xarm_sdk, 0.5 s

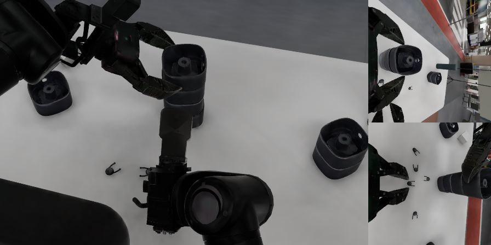R 458 -20 38, 53 8 -85, 15 -99 -1, 26. L 642 10 136, 26 -78 -57, -95 -31 0, 92. Camera -13 -144 951, 55 13 -83, 23 -97 0
right.set_servo_cartesian([457.6, -19.6, 37.6, -179.5, -32.2, 8.2])
right.set_gripper_position(237)
left.set_servo_cartesian([641.8, 9.9, 135.6, -179.5, -55.2, -72.4])
left.set_gripper_position(827)

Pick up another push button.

right.set_servo_cartesian([468.6, -18.0, 27.2, -179.8, -32.3, 8.5])
right.set_gripper_position(240)
left.set_servo_cartesian([642.2, 11.4, 135.1, -179.5, -55.3, -72.6])
left.set_gripper_position(850)
